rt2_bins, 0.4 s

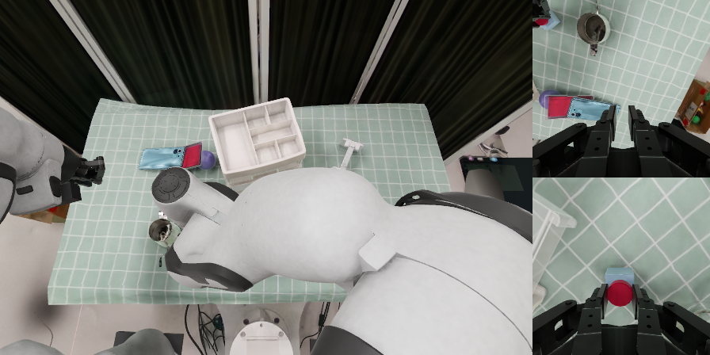R 331 124 65, -1 0 -100, -75 66 0, 26. L 376 333 288, 16 5 -99, -31 95 0, 15. Camera 166 -40 848, 38 0 -93, 3 -100 1

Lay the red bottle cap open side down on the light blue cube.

0 128 128 125 128 128 128 254 128 127 128 128 128 127 211
